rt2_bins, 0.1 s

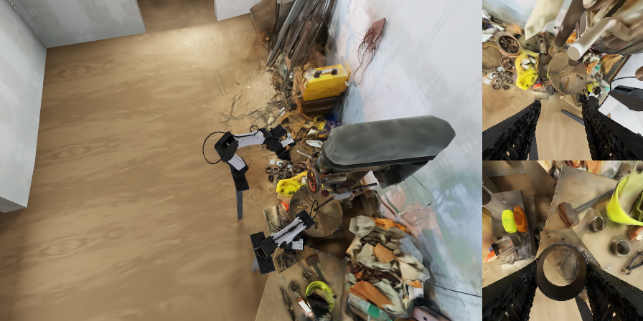R 258 -232 -104, 49 -26 -83, -40 -92 6, 61. L 299 221 372, 57 -39 -72, -9 -90 42, 60. Camera -166 -408 1599, 13 48 -87, 96 -27 0

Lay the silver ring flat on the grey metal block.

0 129 126 117 130 127 130 201 131 124 131 125 122 139 91
